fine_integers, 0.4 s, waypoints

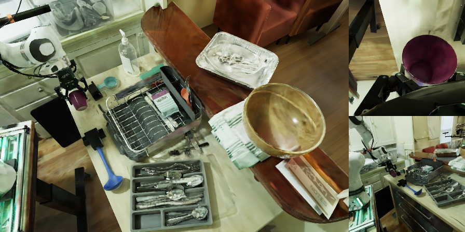R 349 296 68, 12 -51 -85, 98 20 2, 67. Camera 636 -406 960, 13 49 -86, 97 -25 1
34897,29632,6816,16955,20640,-4525,6726

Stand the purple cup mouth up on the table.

33950,27256,7968,19576,23434,-893,2666
